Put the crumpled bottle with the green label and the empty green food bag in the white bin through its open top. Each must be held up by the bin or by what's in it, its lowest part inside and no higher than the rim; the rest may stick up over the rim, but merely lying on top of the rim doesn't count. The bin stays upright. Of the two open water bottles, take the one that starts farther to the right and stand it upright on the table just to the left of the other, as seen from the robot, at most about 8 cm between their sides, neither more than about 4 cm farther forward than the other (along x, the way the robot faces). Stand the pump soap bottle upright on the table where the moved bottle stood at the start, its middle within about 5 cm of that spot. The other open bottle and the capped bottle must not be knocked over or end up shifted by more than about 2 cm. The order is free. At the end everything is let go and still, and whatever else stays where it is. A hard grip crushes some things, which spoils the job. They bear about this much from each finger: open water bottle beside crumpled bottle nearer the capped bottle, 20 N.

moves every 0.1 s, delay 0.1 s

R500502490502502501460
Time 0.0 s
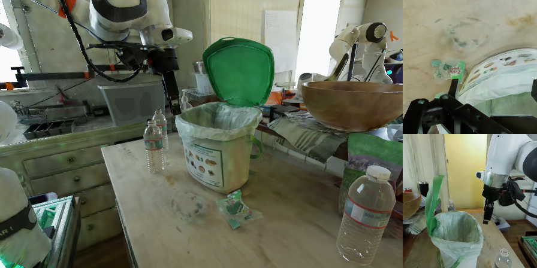C520 R482535382518597485480518596088e365447338

R500505479503504502460
R502509466505507503460
R503512458507508503464
R504512458508508502473
R507514460509508502483
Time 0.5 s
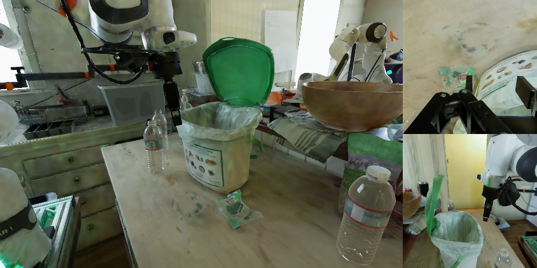C520 R484539371513598488488514598048e366447337

R511516463509508502492
R514518464510509502500
R512514476508506502500
R517517478507506502500
R522520479508507502500
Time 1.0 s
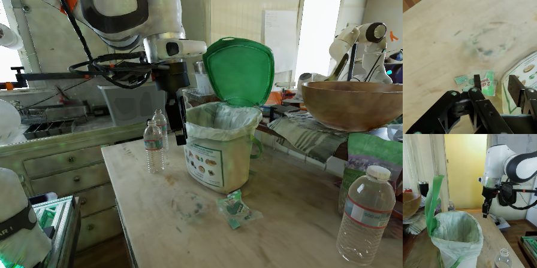C520 R488545358510599495499505600040e369447336

R528523476509508502500
R523518481507506502500
R528518483507507502500
R533519485507508502500
R539521484508509503500
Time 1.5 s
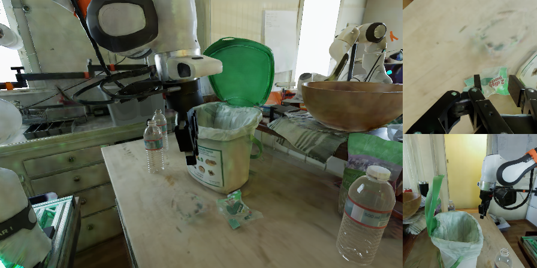C520 R495553350508600503511496599040e378446337

R532517486506506502500
R536519489506507502500
R537520493507507502500
R538520495507507502500
R532516495505505502500
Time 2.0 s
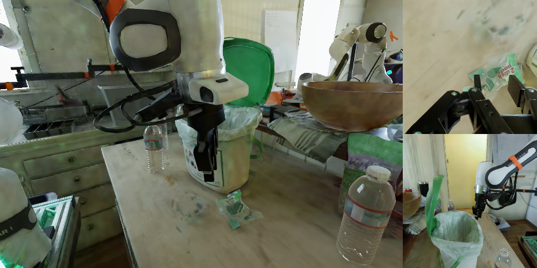C520 R505561346506599510522489597040e392446338

R529514497504505501500
R526511499504504501500
R524509501504504500500
R522507500504503500500
R520506500503503500500
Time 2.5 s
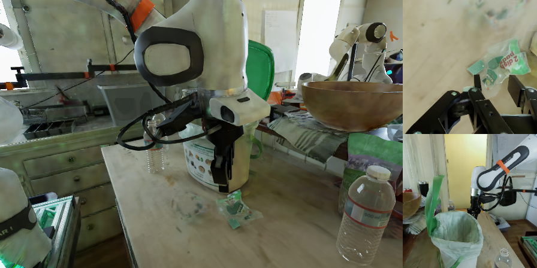C520 R512566346505599513528486595040e402448339

R516503499503502500500
R515503500503501500500
R514503500503501499500
R514503500503501499500
R514504500503502500500
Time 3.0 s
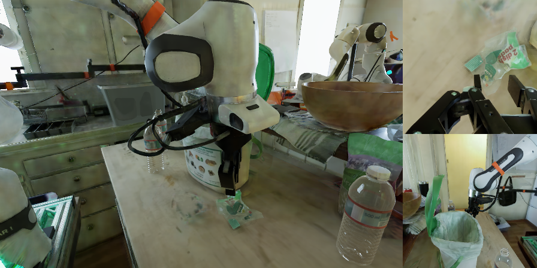C520 R515568346505599515531485594040e406449340

R512502500
R511500499
R509499499
R507498499
R506498499
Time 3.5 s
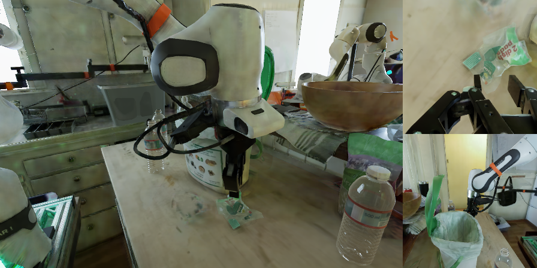C520 R517569346505599515532484593040e408449340

R505498499
R504498499
R503499500
hold
hold
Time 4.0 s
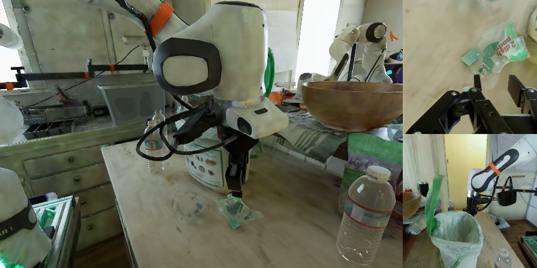C520 R519569346506598517532482593040e409450340

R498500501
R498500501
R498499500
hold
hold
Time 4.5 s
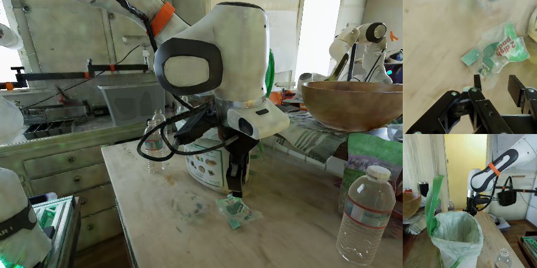C520 R519569346505598517532483593040e410450341

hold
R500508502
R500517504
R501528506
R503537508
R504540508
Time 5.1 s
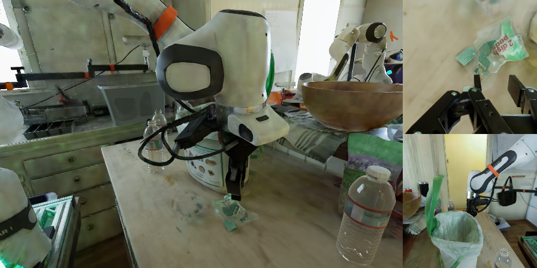C520 R518574347503598518532482593040e412451341

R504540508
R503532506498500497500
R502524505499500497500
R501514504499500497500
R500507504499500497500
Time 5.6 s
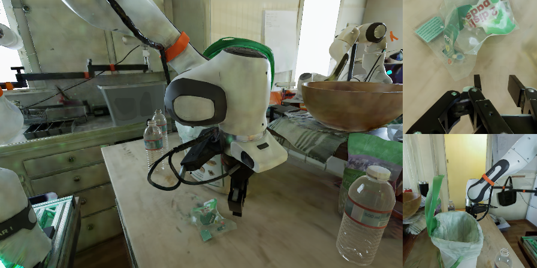C520 R520585349503598517532483593040e419454343

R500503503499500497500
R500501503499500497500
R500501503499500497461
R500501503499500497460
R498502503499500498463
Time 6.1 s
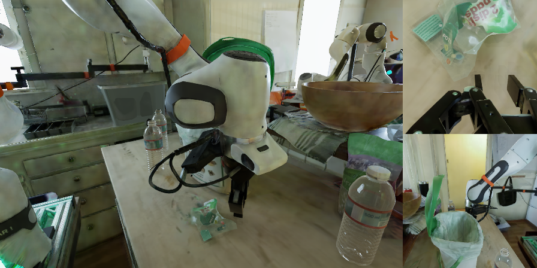C520 R520585349504598517532483593028e420454343

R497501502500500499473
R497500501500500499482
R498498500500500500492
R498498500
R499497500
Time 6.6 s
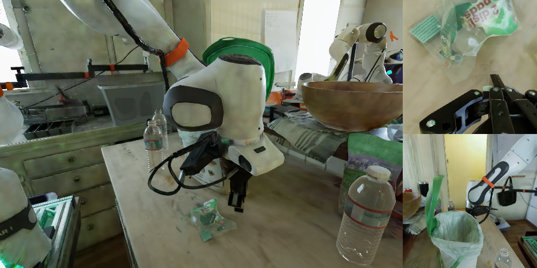C520 R520586349505599516532483593000e420454343

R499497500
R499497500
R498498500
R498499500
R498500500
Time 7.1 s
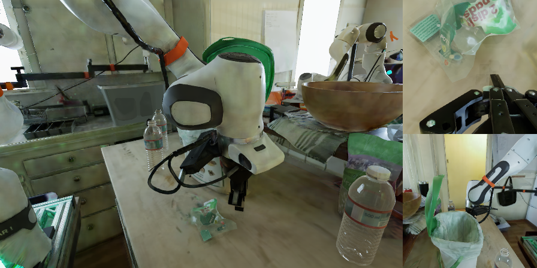C520 R520586350506598516532483593000e418454343

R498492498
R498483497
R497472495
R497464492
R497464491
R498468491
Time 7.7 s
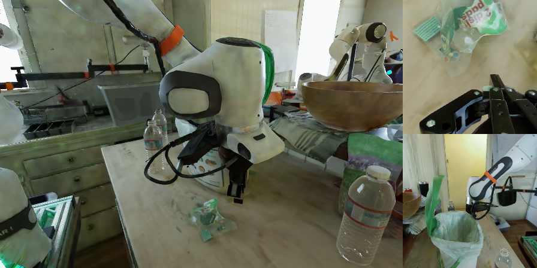C520 R519577349506598518531481593000e414452342

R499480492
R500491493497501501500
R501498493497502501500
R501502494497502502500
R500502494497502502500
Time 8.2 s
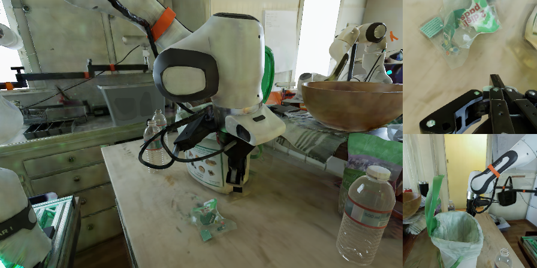C520 R519572349507598519530480593000e410450341

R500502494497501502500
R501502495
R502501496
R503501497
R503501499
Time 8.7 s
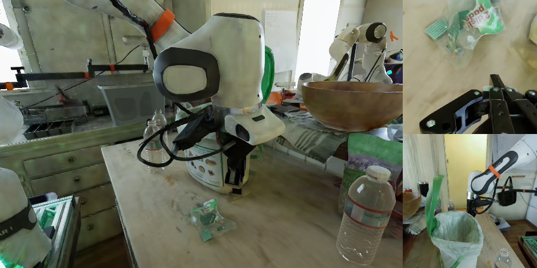C520 R518572347505599516531483593000e410450341

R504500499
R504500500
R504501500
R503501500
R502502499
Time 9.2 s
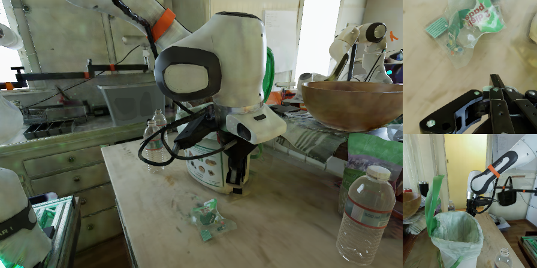C520 R519572347505599516531483593000e410450341

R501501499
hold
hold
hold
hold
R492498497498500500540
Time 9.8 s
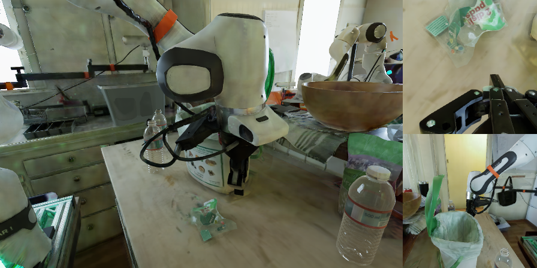C520 R519572347505599516532483593000e411450341

R484496493496500501540
R474493490494500502537
R468491490493500502528
R465489492493501502519
R471490496496501500510
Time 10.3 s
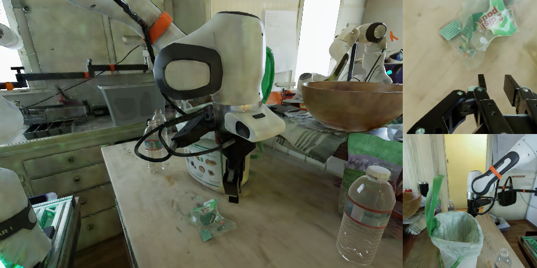C520 R514572343501600508531492595039e409450341

R473491498497501500500
R474493500497500500500
R475494500497500500500
R477494501
R479494503498500500500
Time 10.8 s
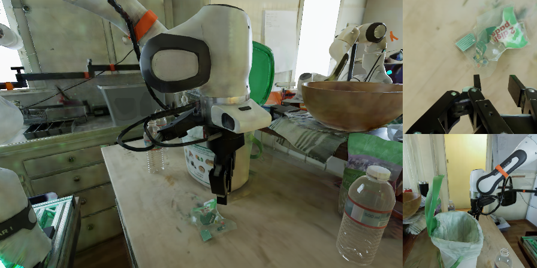C520 R509570341500600503532497595040e403448340

R480494503
R480495503498500500500
R480495503
R483496503
R485496504
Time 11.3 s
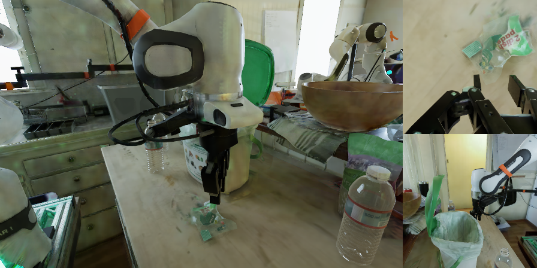C520 R506569340499600500532500595040e401447339

R488497505
R489497505
R490497505
R490497505
R491497504
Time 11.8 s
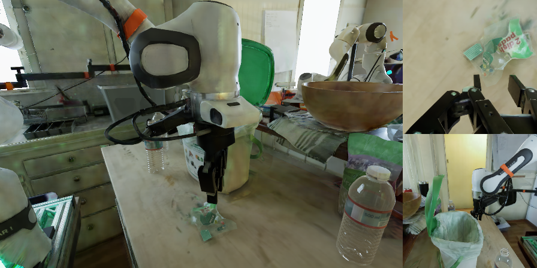C520 R504569340499600500532500595040e399447339

R494498503
R497499502
hold
R502501501
R503502501
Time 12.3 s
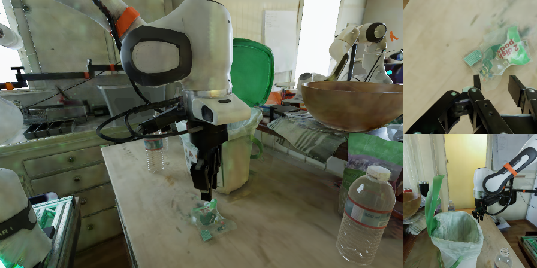C520 R502568341499600501532499595040e396446339

R504502500
R504502500
R503502499
R502502499
R502502499
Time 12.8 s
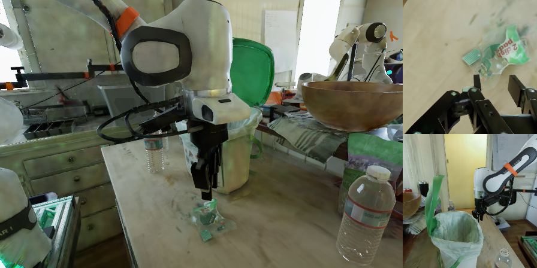C520 R502568341500600501532499595040e396446339

R502502499
R502502499
R502502499
hold
hold
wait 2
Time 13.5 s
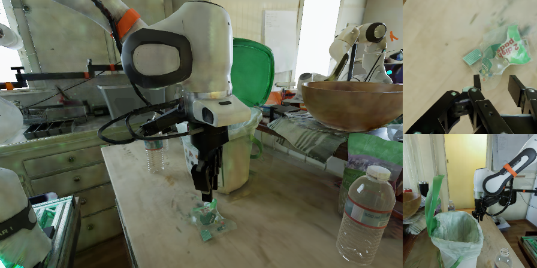C520 R502569341500600501532499595040e398447339

R501498500
R501508500499500500500
R501517500
R500528500
R498537500500501501500
R497539500
R497538500
R497530501
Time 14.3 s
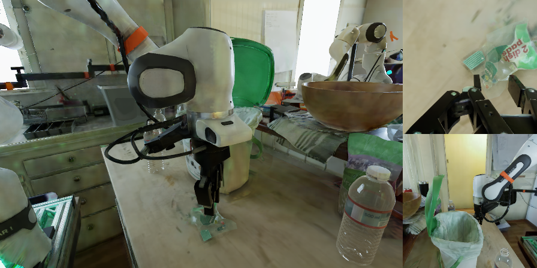C520 R503580341500600499532501595040e404448340

R497523502
R496513503
R496506503
R496502504
R496500504
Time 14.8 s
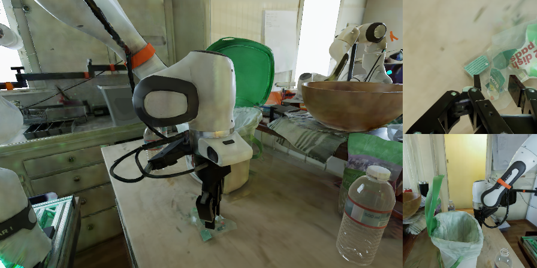C520 R503585340499600498531502595040e409450341

R496500504502501499460
R495500504502501499460
R495500504502501500463
R495500503502501500472
R497498502501500500482
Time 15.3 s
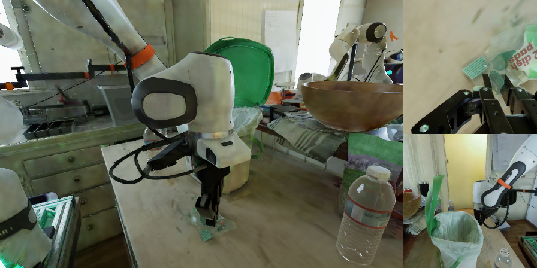C520 R503586341499600499533501594009e408449341

R498497501501500500491
R498497501
R498498500
R498498500
hold
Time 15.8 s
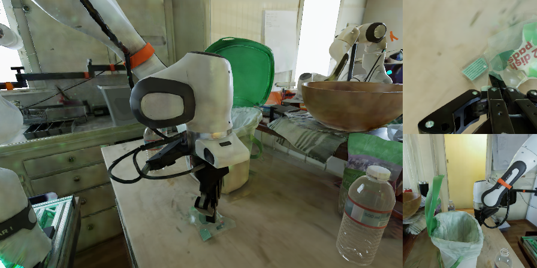C520 R502586341500600500534500594004e408449341

hold
hold
hold
R500492499
R500483499
R500472499
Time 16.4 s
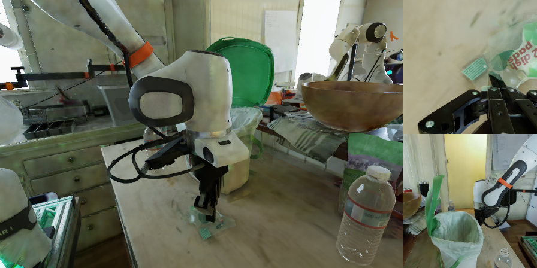C520 R502584341500600501533499594004e406449340

R500463499
R500463498
R501466497
R501478496
R502488495
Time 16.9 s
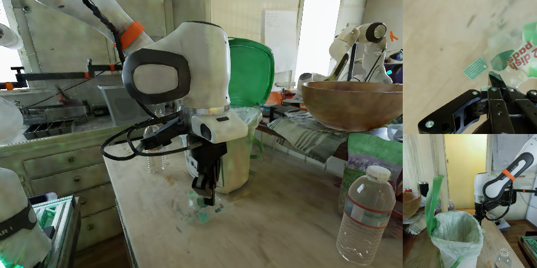C520 R502573342501600502533497594003e399447339

R503495495497500501497
R503499494497500501497
R503499494497500502497
R503499494497500502497
R503499494497500501497
R504500495
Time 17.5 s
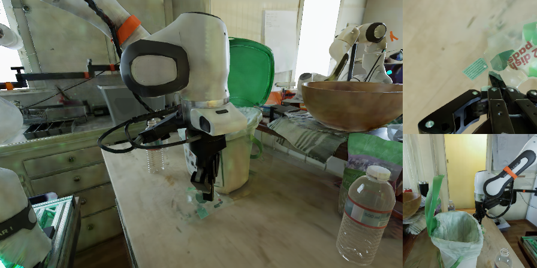C520 R501571342500600501532498595003e398447339

R503501497
R502502498
R502502500
R502503500
R501502500
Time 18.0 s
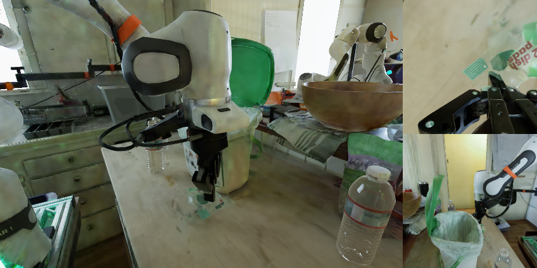C520 R502571341500600500533500595003e398447339

hold
hold
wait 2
R496489503500498500497
R492479505501496499497
R485460508502492499497
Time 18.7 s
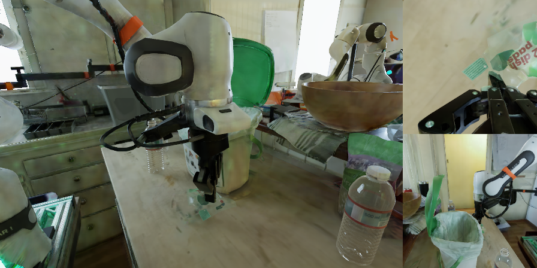C520 R502571341499600500532501595003e396447339

R477443511502488498497
R472429514503485497497
R469422517504483496497
R470422524504482496497
R472424530504482496497
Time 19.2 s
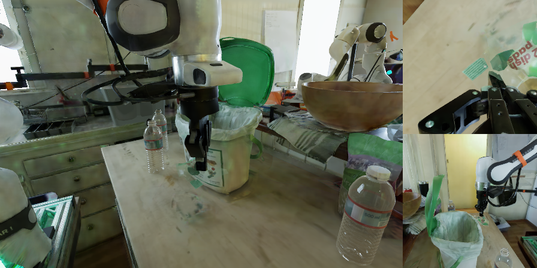C520 R496548346501600501519499598003e382446337

R480433541504482496497
R488441549504482496497
R498457552503484496497
R505470552503487497497
R509479551504488498497
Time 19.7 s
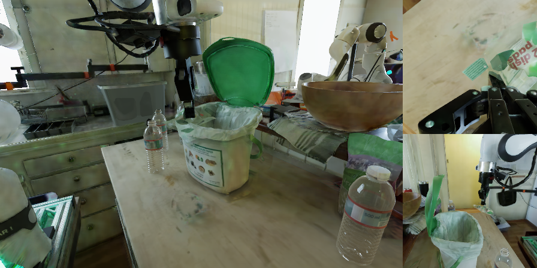C520 R493526360508600501501498600003e371446335

R508488539504491500497
R511492540504493500498
R515494543504493500498
R518494549503493499498
R515496543503495500498
